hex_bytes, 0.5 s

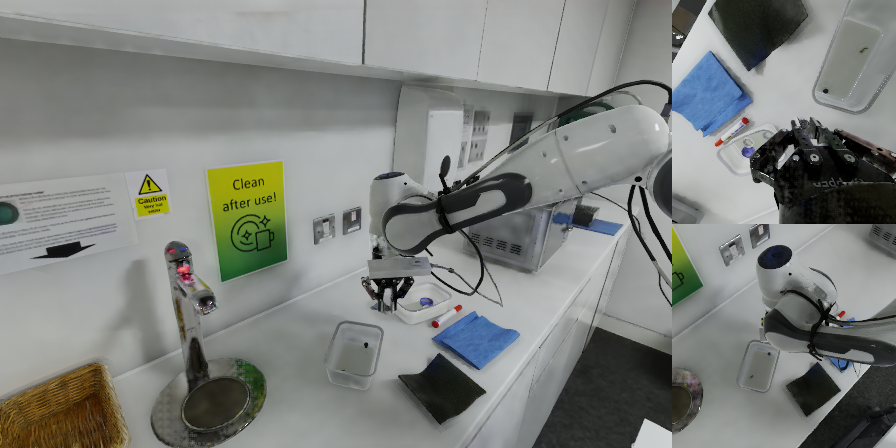R 134 469 710, 6 100 4, -100 6 -2, 23. Camera 555, 0 33 94, 100 -1 0

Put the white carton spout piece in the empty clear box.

6F56B48187D57C7391FF9
